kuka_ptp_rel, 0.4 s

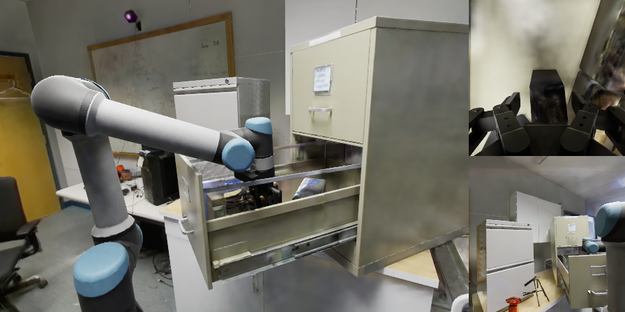R joints -226 -94 114 -115 -85 157, 431 -223 226, 12 1 -99, 38 92 5, 66. Camera -245 -558 594, 81 54 -23, 54 -84 -5

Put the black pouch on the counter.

PTP_REL {A1 0.05, A2 0.84, A3 0.87, A4 -1.31, A5 -0.03, A6 0.09}
GRIP(25.9)
